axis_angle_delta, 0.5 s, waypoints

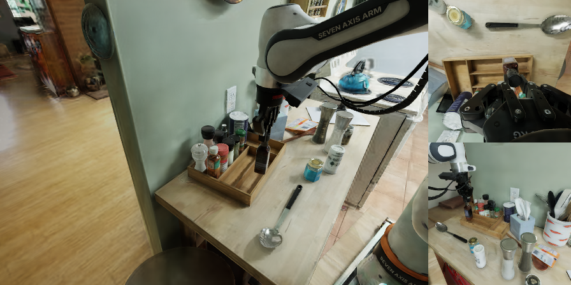R 418 60 223, -1 -3 -100, -29 96 -3, 28. Camera 40 527 592, 67 -48 -56, -58 -81 0

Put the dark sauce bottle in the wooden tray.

position: -0.1 6.5 -4.2; rotation: 0.80 -0.14 0.58 2.2; gripper: 0.0
